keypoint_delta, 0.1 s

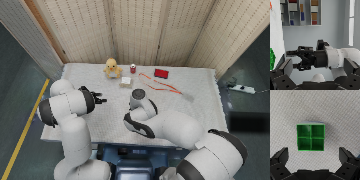R 13 991 368, -3 100 4, 52 5 -85, 85. L -207 910 456, 98 -17 -2, -17 -98 0, 85. Camera 1147, 1 87 49, 100 -1 0

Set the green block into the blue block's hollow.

R500502501500502498504498490 L500500500499496500501504500
